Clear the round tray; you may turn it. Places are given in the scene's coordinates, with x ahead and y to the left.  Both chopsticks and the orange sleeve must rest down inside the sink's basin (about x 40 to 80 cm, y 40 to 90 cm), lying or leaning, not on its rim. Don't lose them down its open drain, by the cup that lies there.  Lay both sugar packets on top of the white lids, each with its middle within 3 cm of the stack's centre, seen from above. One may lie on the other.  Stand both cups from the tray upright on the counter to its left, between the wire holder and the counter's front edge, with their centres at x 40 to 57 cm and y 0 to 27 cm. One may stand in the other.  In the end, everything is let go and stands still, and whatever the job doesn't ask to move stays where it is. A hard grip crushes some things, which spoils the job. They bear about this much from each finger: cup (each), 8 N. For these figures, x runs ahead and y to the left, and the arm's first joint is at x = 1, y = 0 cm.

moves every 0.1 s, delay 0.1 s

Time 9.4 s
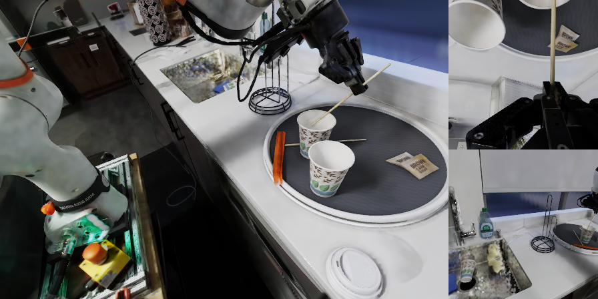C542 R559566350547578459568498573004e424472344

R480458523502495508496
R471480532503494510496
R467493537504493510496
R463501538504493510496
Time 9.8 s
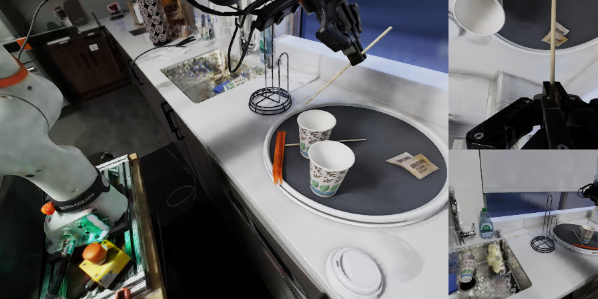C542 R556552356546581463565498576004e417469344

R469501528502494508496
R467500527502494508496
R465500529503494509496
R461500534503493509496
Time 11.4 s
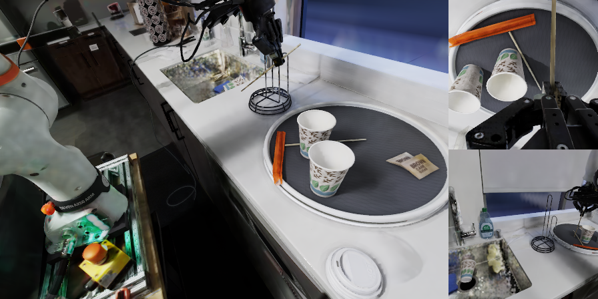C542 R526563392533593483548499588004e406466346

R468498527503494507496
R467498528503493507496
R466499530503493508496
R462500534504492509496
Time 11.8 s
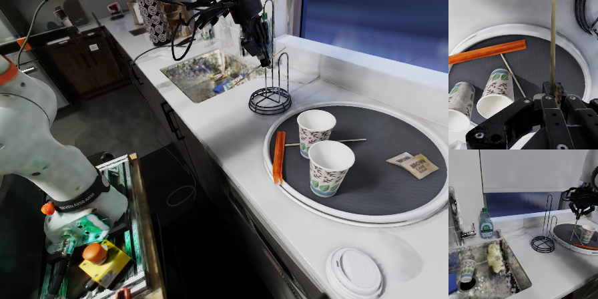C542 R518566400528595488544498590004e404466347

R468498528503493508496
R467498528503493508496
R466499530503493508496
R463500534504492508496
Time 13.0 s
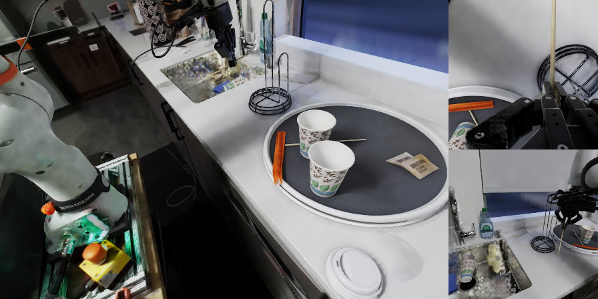C542 R495573426515599501530494595004e403466350

R478502535504492508496
R479501539504493507496
R479501543504493507496
R477503549505493508496
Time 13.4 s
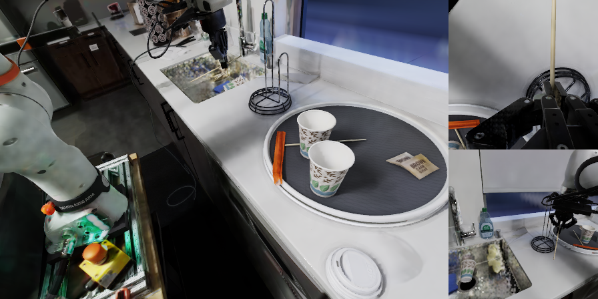C542 R488576434509599504525493597004e405467352

R482501542504494507496
R483502543504495506496
R484502546504497505496
R481503552505498505496
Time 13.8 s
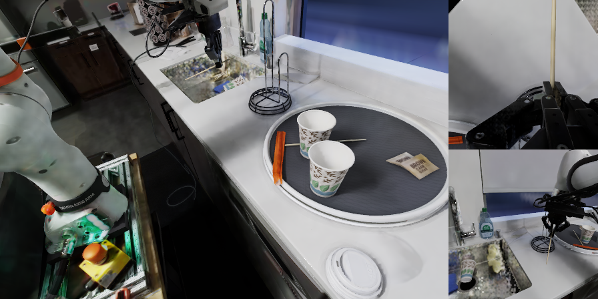C542 R483579442505600507522492597004e407468355

R484501544504499505496
R484502546504499505496
R485503548504500505496
R483504554504500505496
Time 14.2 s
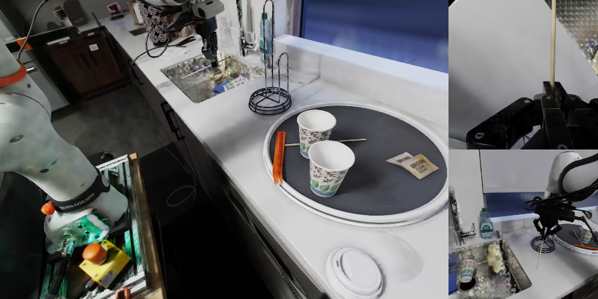C542 R478582454503600509520490597004e411470359

R486502545503500505496
R487503547503500505496
R489503549503500504496
R488504554504500504496
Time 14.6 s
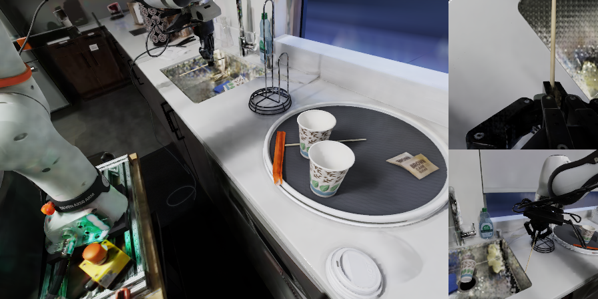C542 R474585464500599512520488597004e415473364

R490502546503499503496
R490504547502499503496
R491504549502499503496
R490505554502500503496
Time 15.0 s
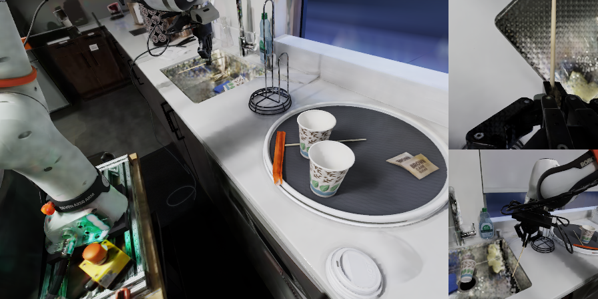C542 R470587475497599515521486597004e419477369

R492503545502500503496
R492507546502500503496
R492510547502499503496
R491511549503499503496
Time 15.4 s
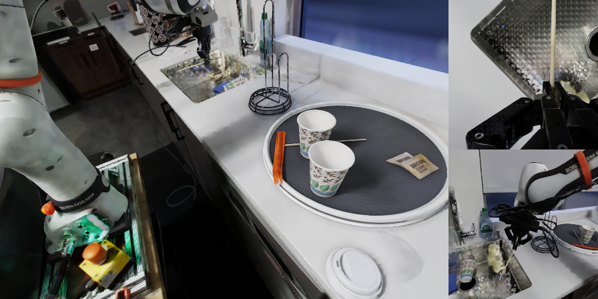C542 R467591486495598517521485597004e423482375

R491517550503499503496
R491522549503500503496
R493521544503500503496
R495526541
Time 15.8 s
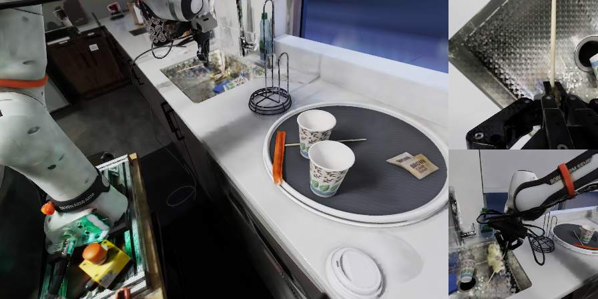C542 R464597497492598519521483596004e427489382

R497530538
R498528534
R499533530
R500536527
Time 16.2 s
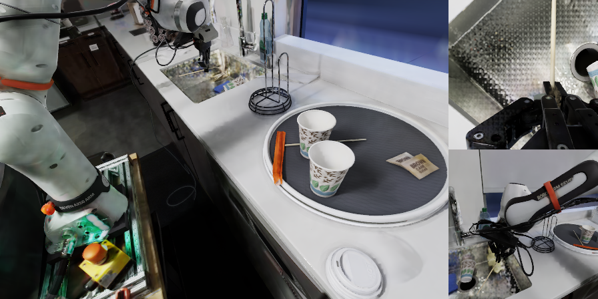C542 R462607504491597521521482596004e430497389

R501536524
R502539520
R503540518
R504542516
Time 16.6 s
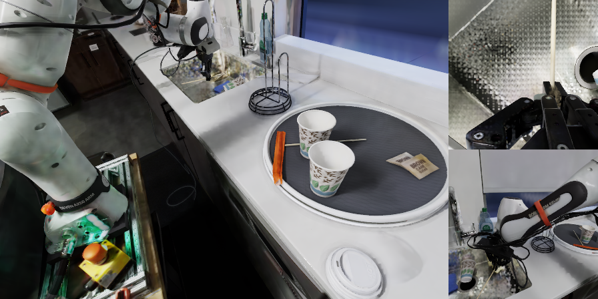C542 R461620508490597521521482596004e432505394

R504530515
R504531514
R504532514
R504538514
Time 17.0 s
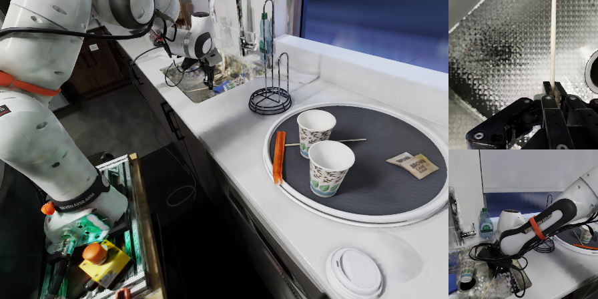C542 R462632508490597521522482596004e434512398

R503530514
R503533514
R504535514
R505537514
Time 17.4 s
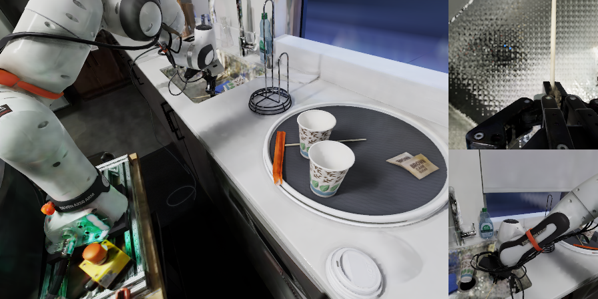C542 R462644509490597521523482596004e435520401

R505531514
R504528515500497498496
R504524515500497498496
R504520515501497498496
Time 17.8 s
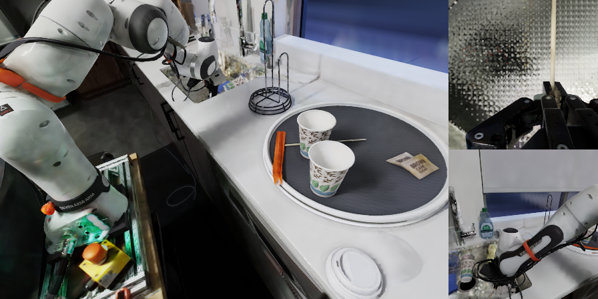C542 R462655509490597520524483596004e435527403

R504513514501497499496
R504511513
R505509512
R504508512
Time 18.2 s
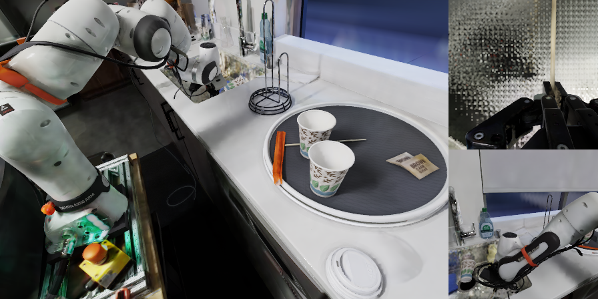C542 R462660510490597520523482596004e435533404

R503507511
R502504511
R502504511
R502505511
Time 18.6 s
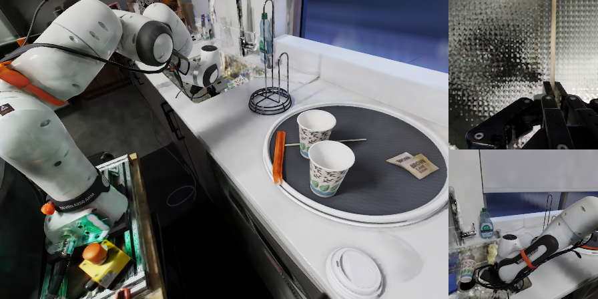C542 R463663510490597520523482596004e435535405

R502506511
R502504510
R503502510500498498496
R503499510500498498496
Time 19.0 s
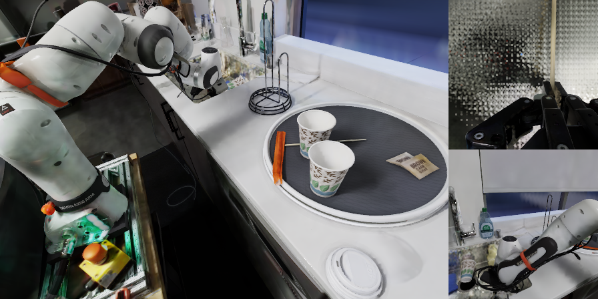C542 R463665510490597520523482596004e435537405

R503497510500498498496
R502497510
R502497510
R501498508
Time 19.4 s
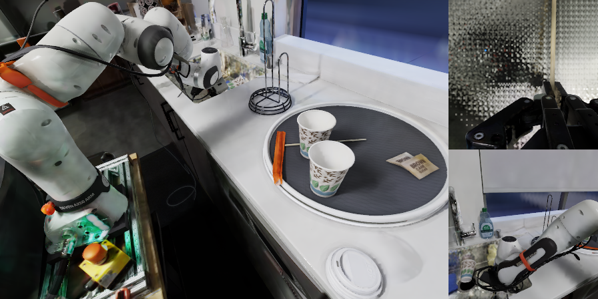C542 R463665511491597521523482596004e435538406

R500499505
hold
hold
hold
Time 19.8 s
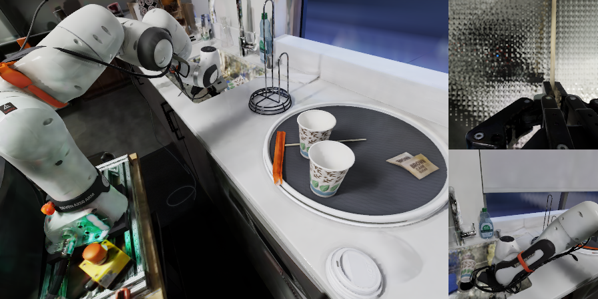C542 R463665513492598521521482596004e433539407

R499500498
R498500499
R498499499
hold
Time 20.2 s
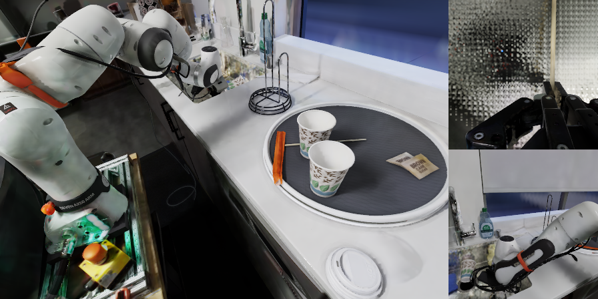C542 R464665513491598520521482596004e433540407

hold
hold
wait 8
R499499499500500500521
R499499499501500500521
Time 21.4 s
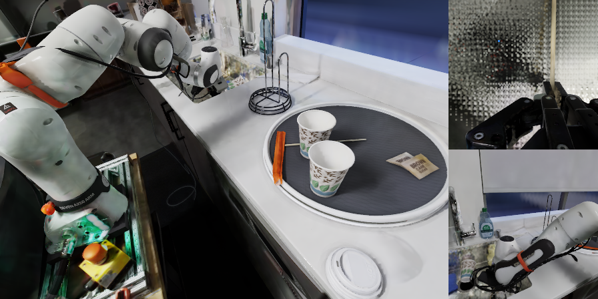C542 R463665513491598520521482596004e433540407

R500498500501500500519
R500498500501500500510
R501498501
hold
